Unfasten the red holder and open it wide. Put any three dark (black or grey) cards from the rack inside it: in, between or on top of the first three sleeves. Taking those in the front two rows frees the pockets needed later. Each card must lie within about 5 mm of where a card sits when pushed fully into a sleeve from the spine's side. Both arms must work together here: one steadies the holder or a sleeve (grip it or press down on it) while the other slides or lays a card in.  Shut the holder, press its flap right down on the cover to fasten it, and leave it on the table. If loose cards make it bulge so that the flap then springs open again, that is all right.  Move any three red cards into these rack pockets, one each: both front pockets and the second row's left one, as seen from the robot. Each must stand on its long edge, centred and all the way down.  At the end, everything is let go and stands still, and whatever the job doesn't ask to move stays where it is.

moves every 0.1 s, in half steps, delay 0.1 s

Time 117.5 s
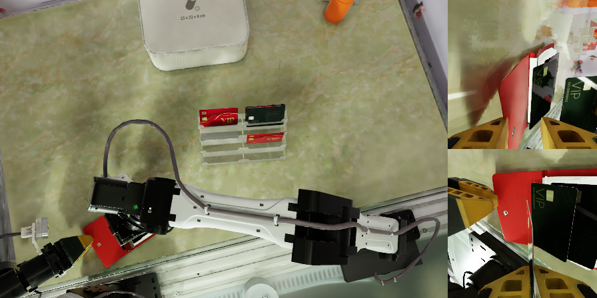C581 R451685233450580466567560542001 L427697227572548550539412527026

R535498545495494515500 L493466486504524517500
R540498540494492517500 L497462487505530522500
R538498531495490515500 L496466491506528520500
R542490540494492517500 L500466492507532522500
R542488549495492521500 L504466491507536524500
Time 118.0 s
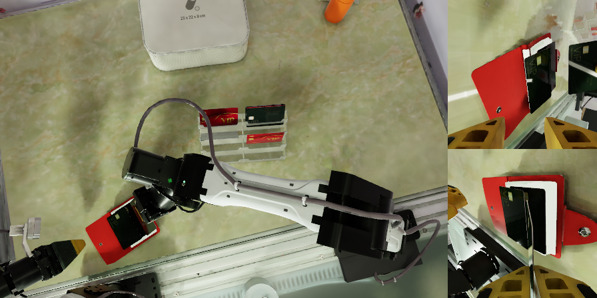C581 R461685242446576463565565538001 L425692226572555543553417519029

R537494535496492518500 L504470493506530520500
R534494532496492516500 L505470495507532524540
R529494527496490516500 L509472496506536526540
R523498516497490512500 L516474500507542532540
R513498513498492510500 L520476502509544535525
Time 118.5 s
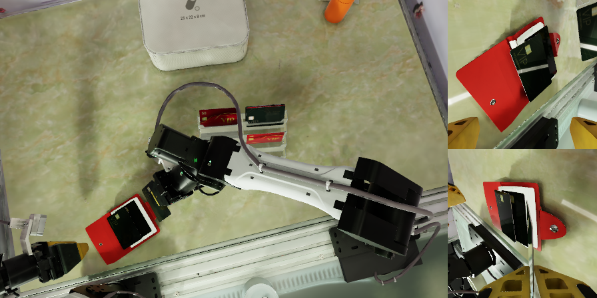C581 R469684249441571461561571536001 L427687225570565531567426504073

R501498504498492508500 L525482506509544535515
R500500498499492506500 L529488507509542533500
R502502498499492504500 L534494506509540533500
R502502500499494504500 L532500505507538532500
R502504502499494504500 L523508507509538535500
